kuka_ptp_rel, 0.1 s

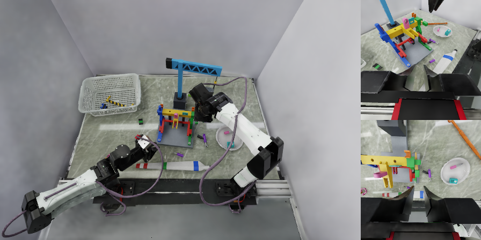R joints 36 91 90 -65 16 38, 291 -119 207, 47 1 -88, -7 -100 -5, 28. L joints -54 29 14 2 -4 -1, 170 95 158, 64 -74 -22, -76 -65 1, 25. Camera -150 -2 952, 50 -2 -86, 0 -100 2

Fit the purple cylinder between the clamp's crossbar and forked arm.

R: PTP_REL {A1 -0.36, A2 -2.36, A3 -5.06, A4 3.30, A5 -0.30, A6 -1.33}
R: GRIP(36.5)
L: GRIP(24.0)
